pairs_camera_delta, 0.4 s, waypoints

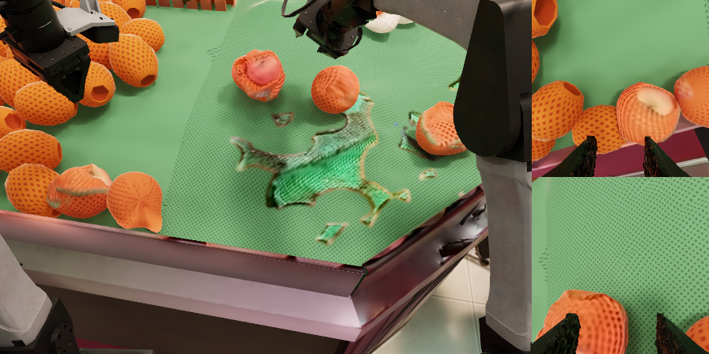R 85 -259 707, -27 -3 96, 83 50 25, 49. L -294 -130 563, -4 55 83, 79 53 -30, 32. Camera 559, -3 -61 -79

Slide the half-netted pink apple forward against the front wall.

R: position x=-17 y=-11 z=+14 rotation rx=+0.1 ry=-2.2 rz=+2.0 grip=-1 | L: position x=-4 y=-18 z=-11 rotation rx=+5.3 ry=+3.2 rz=-0.6 grip=-1
